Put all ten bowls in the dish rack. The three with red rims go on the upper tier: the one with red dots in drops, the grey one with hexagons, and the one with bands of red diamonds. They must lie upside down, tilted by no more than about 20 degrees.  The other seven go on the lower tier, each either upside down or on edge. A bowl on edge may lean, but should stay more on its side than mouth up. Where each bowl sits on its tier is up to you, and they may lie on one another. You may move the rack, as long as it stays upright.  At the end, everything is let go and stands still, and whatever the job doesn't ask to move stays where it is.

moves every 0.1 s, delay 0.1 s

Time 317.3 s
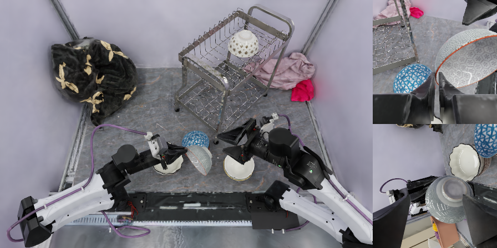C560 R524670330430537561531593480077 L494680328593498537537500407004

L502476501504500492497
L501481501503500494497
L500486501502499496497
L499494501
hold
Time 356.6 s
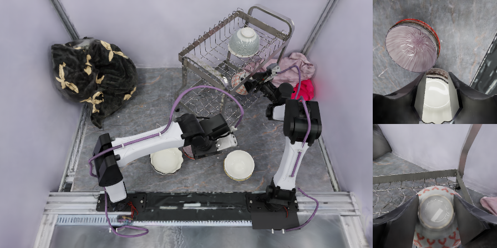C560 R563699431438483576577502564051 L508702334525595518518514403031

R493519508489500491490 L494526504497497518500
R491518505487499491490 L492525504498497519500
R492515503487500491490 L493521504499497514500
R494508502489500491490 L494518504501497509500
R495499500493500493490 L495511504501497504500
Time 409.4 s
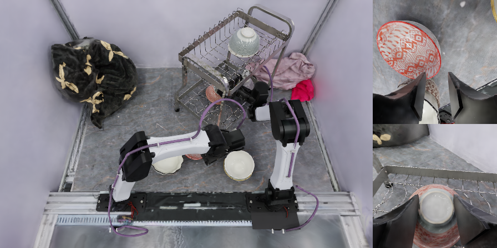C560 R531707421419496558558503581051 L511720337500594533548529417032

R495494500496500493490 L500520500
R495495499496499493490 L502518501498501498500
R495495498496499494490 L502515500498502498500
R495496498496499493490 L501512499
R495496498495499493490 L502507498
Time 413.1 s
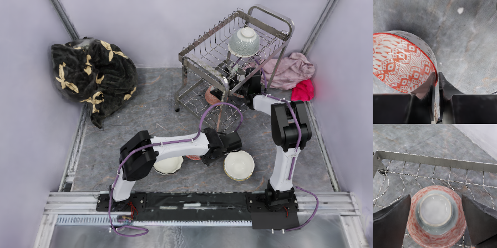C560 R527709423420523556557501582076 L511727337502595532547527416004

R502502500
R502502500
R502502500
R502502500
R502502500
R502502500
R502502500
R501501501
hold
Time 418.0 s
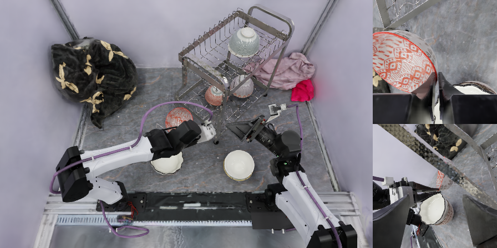C560 R534676352427489568536578552077 L493701353533568565542552425003

R490512490477505512500 L521463489512498472497
R490512487476504513500 L522460485513497470497
R491510487475505514500 L523456483514496467497
R490508479473503516500 L525454476515495463497
R491506476473503517500 L527451470514496460497
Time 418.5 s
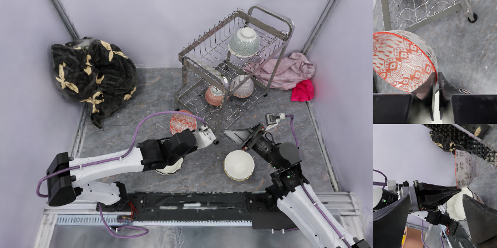C560 R527671338427485567514592536077 L499696343549553569551547428003

R497508484474505514500 L525448470513495458497
R500510490475506511500 L522447470512495456497
R503511498480506507500 L518446468511494456497
R504508502484507505500 L514446466509495455497
R503507506489506502500 L511444465506495454497
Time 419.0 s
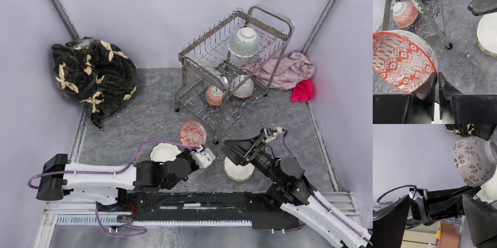C560 R526670329428487568497599516077 L507690330564529571560539430003

R501506507492505499500 L506444467503495455497
R500505508495504498500 L501449478501494461497
R500503506497503497500 L498453481499495465497
R499502505498502497500 L497461483498496470497
R498502504498501497500 L497469481498497475497
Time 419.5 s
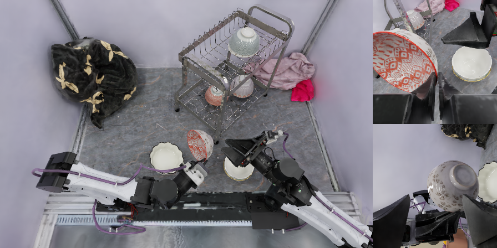C560 R527672330431489572494599509077 L511680318569503572570519432003

R498500503 L497474484498499479497
R498499502 L496476487498499481497
R499496501 L495479489498500483497
R500496500 L496481488498501484497
R500498500 L497483487498502486497
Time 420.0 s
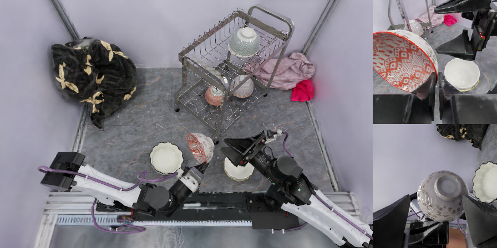C560 R526672330431493572497600507077 L512675312567492573574507433003

L497484489498502487497
L497485489498502488497
L497486489498502488497
L497488490498502489497
L497489492499502491497
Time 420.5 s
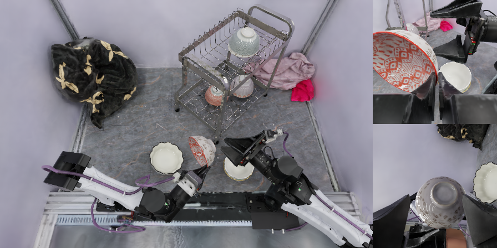C560 R526672331431493572497600507077 L513674309567488573574502433003

L496489495499502492497
L496490495499502493497
L496490495499503493497
L496491495499503494497
L497492496499503494497
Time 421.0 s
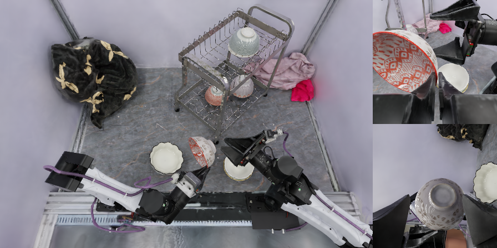C560 R526672331431493572497600507077 L512673309567487573574500433003

L497491497499502495497
L498491499499502495497
L499492499500501497497
L500496499
hold
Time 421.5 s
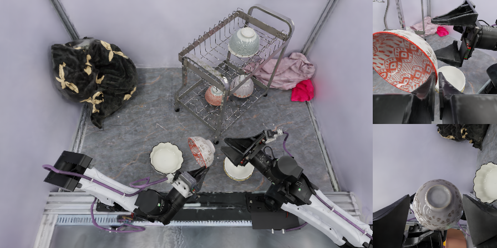C560 R526672331431493572497600507077 L511671308567484573573495432003

L502502499
L502502499
L502502499
L502502499
L502502499
L502502499
L502502499
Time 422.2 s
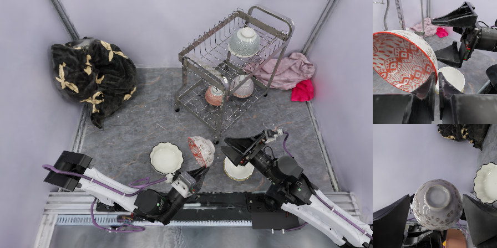C560 R526672331431492572497600508077 L511670308567484573573495432003

L501502499
L501502500
R496500503 L501502500
R492501506500501500500 L501502500
R484501508500502500500
R479500507
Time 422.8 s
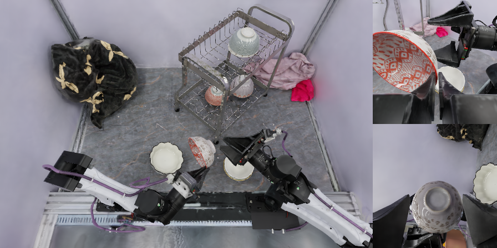C560 R525672332431493572498600507077 L512671308567484572573496431003

R482498505502503501500
R487496505502504502500
R492494504503505503500
R493495503502505503500
R493498503501504502500
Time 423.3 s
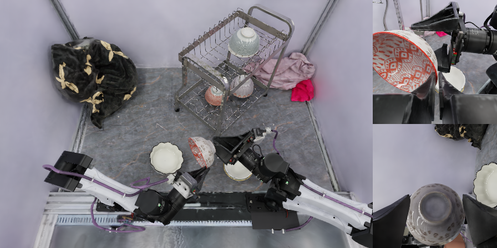C560 R517673332431494572499600508077 L512671308567484572573496431003

R494499502501503501500
R495499501501503501500
R494498498
R495498498
R498498500
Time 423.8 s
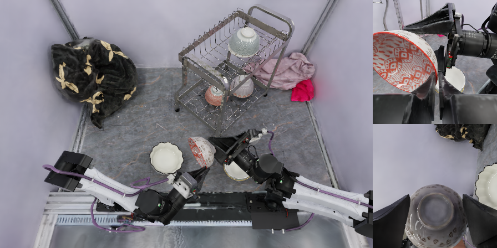C560 R513673332432493573499600508077 L512671308567484572573496431003

R502498501
R503497501
R502498500
R502498499
R501498499
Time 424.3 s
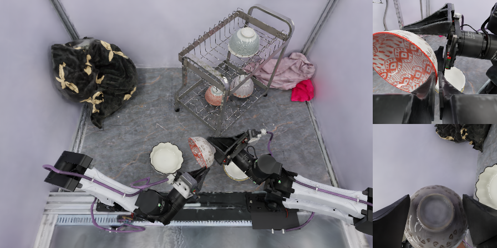C560 R513673332433493574499600508077 L512671308567484572573496431003

hold
hold
hold
hold
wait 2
R500501500500500500460
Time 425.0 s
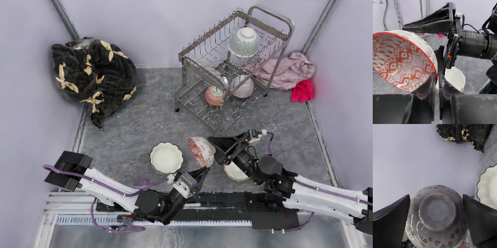C560 R513672332434492574498600509077 L512671308567484572573496431003

R500501500500500500460
R500501500500500500460
R499500499500499500460
R499500499500499500460
R499500499500499500460
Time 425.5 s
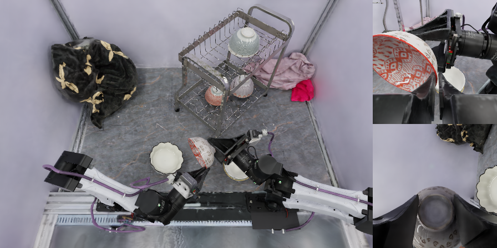C560 R514672332434492575498600508051 L512671308567484572573496431003

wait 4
L500500500499500499529
L500500500499500499529
L500500500500500500525
R501498500
R501497501
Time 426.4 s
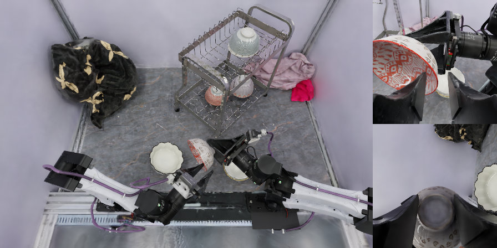C560 R513673332433494574500600508051 L512671308568484572572496431031

R502497501
R502497501
R502497501
R502497501
R502497501 L494502495
R501497501 L489504489
R505497505 L482504483500500499500
R508496509 L476505482
R515485517502501500490 L475517496499495505500
R518477521503501497490 L477527510498492509500
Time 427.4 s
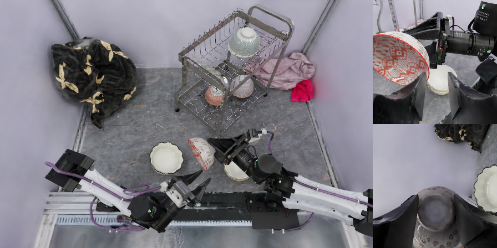C560 R514673334434493575500600509051 L509669301570482569569493428031

R511478513502498496490 L483528515499491510500
R506465506505496495490 L488526519499492511500
R502457502507495493490 L494525520499493511500
R505453506508496489490 L496526523499494512500
R505464506507498490490 L497523517499495510500
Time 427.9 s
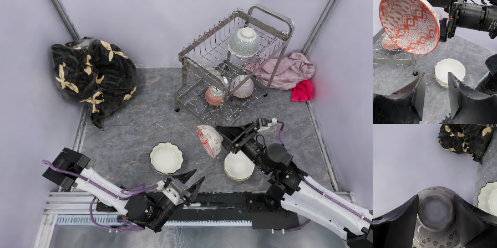C560 R521661341437491577503599514051 L505673306566488574574495433031

R505466505507498489490 L499524515499497511500
R504470504506498487490 L501524514499498511500
R505463507507499485490 L501522519498498511500
R506466506506499489490 L501516514498499508500
R506465504507499489490 L501515513497499508500
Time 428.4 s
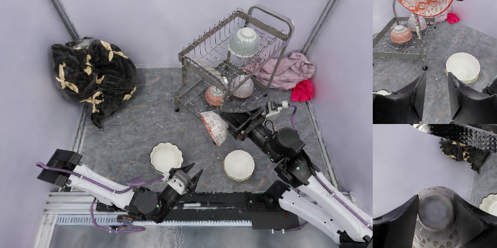C560 R524649345438492578513597521051 L504678312564494577577501436031

R507467504507499488490 L501515514496499508500
R508460507508500486490 L500516519495498510500
R507467505507499489490 L499513515495498508500
R509466504508500488490 L497514514494499509500
R509468503508499487490 L495516515493499510500
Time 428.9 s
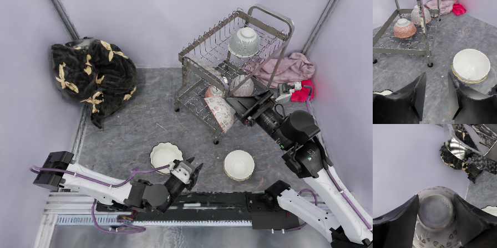C560 R528634349439491579525592529051 L505681317563503578578503437031

R510460505509500485490 L493517520492498511500
R508467504508499488490 L494514516494498509500
R508469505508500486490 L492516516492498511500
R509472507508500484490 L490517517490497512500
R510467509508500483490 L488515521489496513500
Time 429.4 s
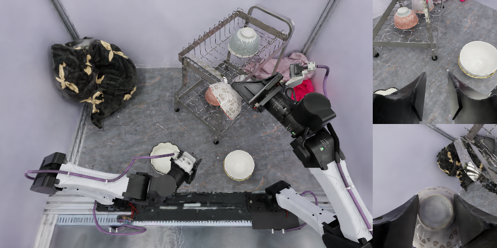C560 R531621352439492579537585537051 L503685324561516578578506438031

R511464517511501482490 L484515523486495514500
R510472525511502479490 L480519522484496517500
R505484522508501481490 L481519518486496516500
R502492528508501480490 L480521515485496517500
R499499533507501479490 L479524513483496518500
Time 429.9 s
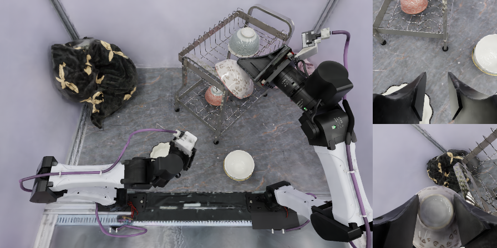C560 R534610364441494581554572544051 L499685333553535577581506441031

R501497528507501481490 L480521512485496517500
R501493531509501480490 L477517512484495516500
R501495533510501479490 L475517511483496517500
R501495527509501481490 L477515510485496515500
R500499528508501482490 L474515511483495516500
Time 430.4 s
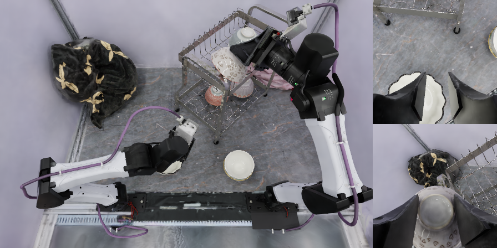C560 R531609378441500581568555549051 L493688339542557571583508444031

R501502528508501482490 L471516509481495518500
R502499524508501484490 L467515512478493520500
R503499521507501486490 L465515512477493521500
R505499511505501490490 L462516508475494521500
R506496503504501494490 L461516506475495521500
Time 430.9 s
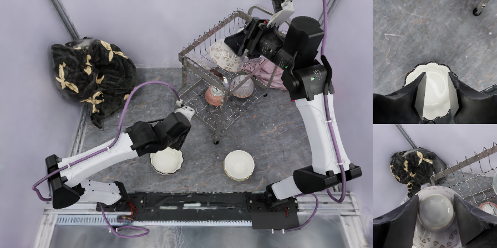C560 R530611388441505581575542552051 L486690345527576559586509449031

R507494498504501496490 L468513500481497517500
R506492497503501497490 L470511498483498516500
R506492497503501498490 L472510497484499515500
R506492497503501498490 L473508501485498515500
R505493498503501499490 L477507502489499512500
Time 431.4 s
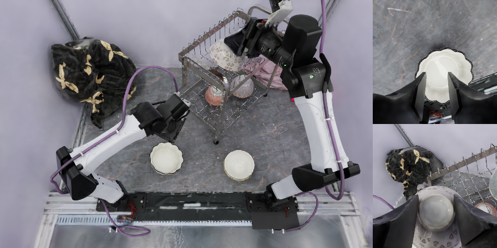C560 R530611388441506581576538553051 L477692349511591540587510453031

R504495498 L479507499490500511500
R503497498 L480505497491500510500
R501497498 L480504500491499510500
R500497497 L481505501491499510500
R500498497 L483505500492499509500
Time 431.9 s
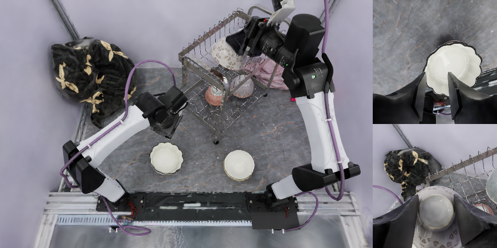C560 R531610389442505581577536553051 L473693350505595531587511453031

R500498498 L483505499492499509500
R500498498 L483504500492499509500
R500499498 L484503499494500509500
R501499498 L486504498495500508500
R501499498 L488503497497501507500
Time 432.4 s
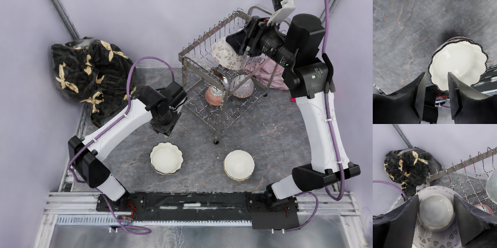C560 R531610388442505581577536553051 L471693351501597526588512453031

R500499498 L489503497497500506500
L490503498498500505500
L490503498498500505500
R500502502 L491502499498500505500
R500503503 L493502500499500504500
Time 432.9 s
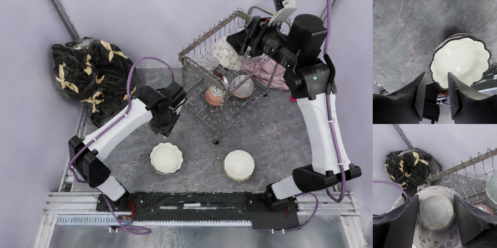C560 R531609388442504581577536553051 L469694350498597523587513453031

R500503502 L495502501500500503500
R499503502 L497500502
R499503502 L498499501
R499503502
R500503502
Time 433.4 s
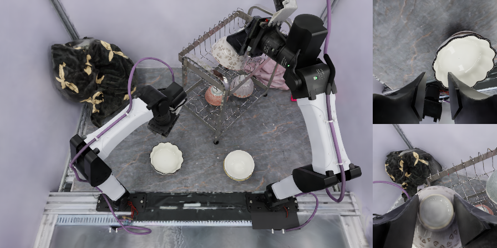C560 R531609388442504581577536553051 L468694350496597523587515452031

R499502502
R499502502
R499502502
R499504509500500497490 L498502498501499499500
R498505515501501495490 L496505497502498497500
R494509527503500490490 L492511493505496495500
R491512537505500485490 L490514492508494492500
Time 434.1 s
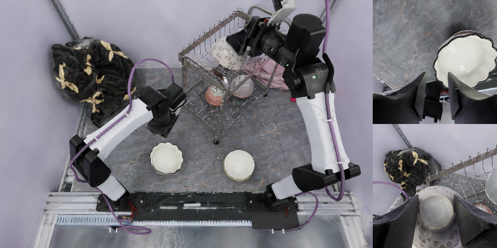C560 R531611389442505581577535553051 L467695349495597523587516453031

R489518539506500482490 L490514492511493489500
R486525535505500480490 L493512495512491487500
R484526527504499481490 L496510499512491486500
R482527519503498481490 L499516502510493489500
R484526514503498483490 L502522504508494491500
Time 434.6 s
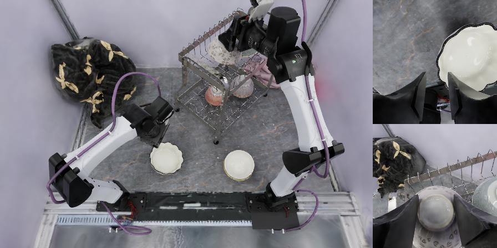C560 R527621404443514581582518554051 L460701343502595531591512459031

R487523509503498485490 L504523504505496493500
R489522506502498487490 L505522505504497495500
R490525507501498489490 L506516506504497495500
R490526507499499491490 L506514506504498495500
R491520506500499493490 L506509505504498495500
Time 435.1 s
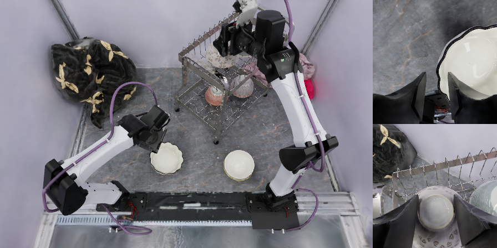C560 R524629407444521580583506556051 L459709342504594534592510462031

R491513504501499495490 L505508505503498496500
R492510504502498496490 L505507505503498496500
R492511503501498497490 L504508504502498496500
R492509502502498498490 L504509503502498497500
R492506501502498498490 L504506503502498497500
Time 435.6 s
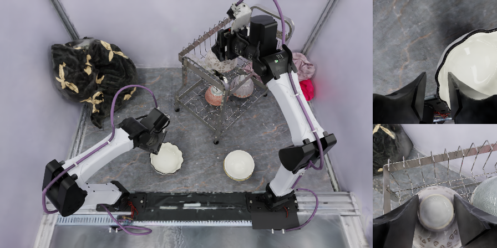C560 R523635408445526580583503556051 L459712342504594535592510462031

R493504499503498499490 L505504503502499497500
R494499497504499499490 L505502503502498497500
R494499496503499499490 L504502503502498497500
R495498494 L504502502502498497500
R496498493 L504502502502499497500
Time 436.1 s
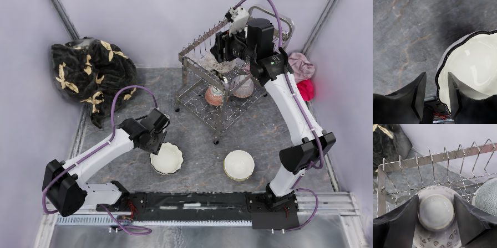C560 R523638410446525580583502556051 L459713342505593535592509463031

R496498493 L504502502502499497500
R496498493 L503500502
R496498493 L503500501
R497498494
R499498495
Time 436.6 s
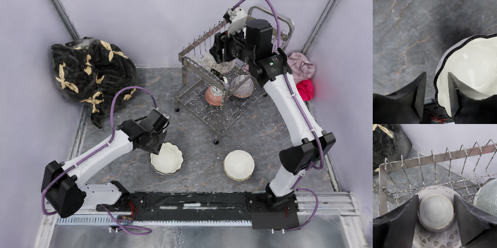C560 R521638409445525580583501556051 L460713343507592538593508464031

R501498497
R502498498
R501498499
hold
hold
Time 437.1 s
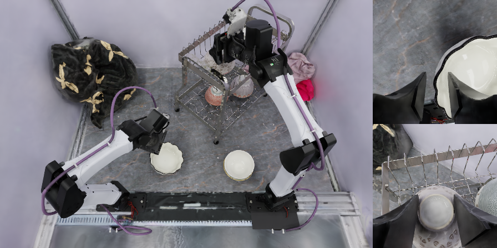C560 R521638408445525580582500557051 L460713343507592538593508464031

R501498501
R501498501
R501498501
R501498501
R501498501
hold
R501498501
R501498501501500501527 L500500499499500501469
R501498501501500501527 L499500499499500501469
R501498501501500501526 L499500500499500500480
R501502501 L498500500499500501493
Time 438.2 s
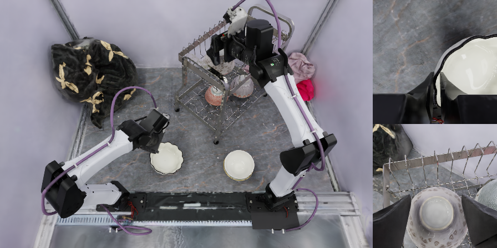C560 R521636408445523580582500557076 L460713343507592538593507464007

R500508502 L499500500499500501493
R499511502497500499500 L499500500499500501493
R499512502496500499500
R499511502497500499500
R499511502497500499500
R499511502497500499500
R499511502497500499500
R499509502497500499500
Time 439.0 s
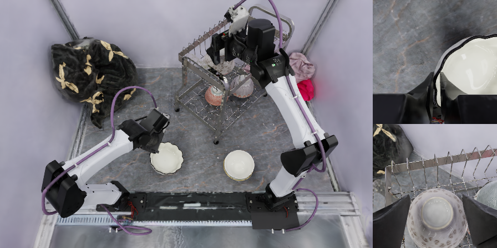C560 R522635408445522580582500557077 L460713343507593537593507464008

R499508501
R499507501
R499506502
R499505502
R499504501
